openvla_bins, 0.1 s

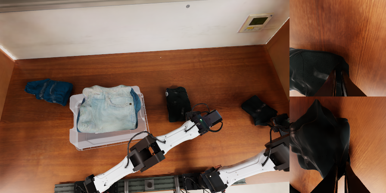R 645 137 925, -13 -1 99, 38 92 6, 11. L 239 113 942, 4 -11 99, 8 99 10, 9. Camera 955, -1 -38 -92

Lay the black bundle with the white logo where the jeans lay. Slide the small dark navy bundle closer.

129 128 128 128 128 128 0 128 127 126 129 129 126 0
